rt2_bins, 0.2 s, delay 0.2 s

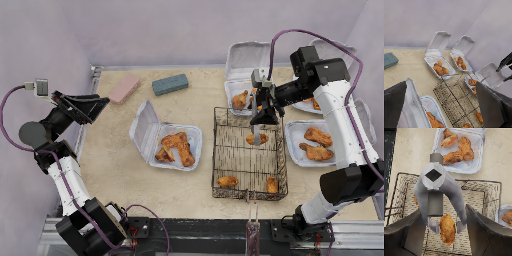R 270 -124 323, -4 86 -51, 100 6 2, 49. L 292 316 377, 80 -59 13, -54 -62 57, 87. Camera -157 3 986, 50 6 -87, 3 -100 -5

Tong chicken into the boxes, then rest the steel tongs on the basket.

0 128 128 128 128 128 127 184 128 128 128 128 128 128 0
